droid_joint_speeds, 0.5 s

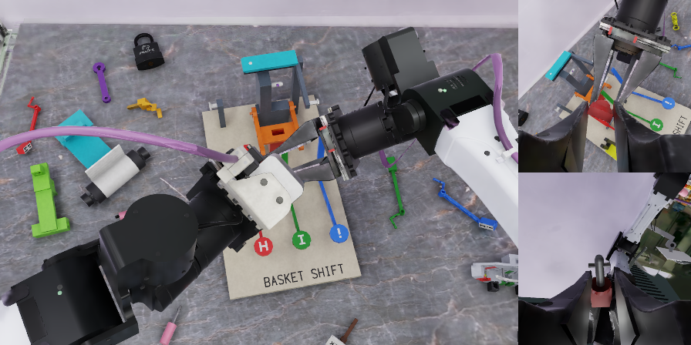R joints 22 100 92 -57 -62 88, 275 -7 307, -17 89 -41, -82 -36 -45, 22. L joints -60 67 66 -11 -20 16, 249 7 351, 75 -63 -20, -66 -67 -34, 23. Camera 5 6 868, 42 1 -91, 0 -100 -1

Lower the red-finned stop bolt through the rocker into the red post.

[-0.16, 0.10, 0.51, -0.67, -0.05, -0.32, 0.74, 0.05, 0.17, 0.08, 0.00, -0.14, -0.19, 1.00]
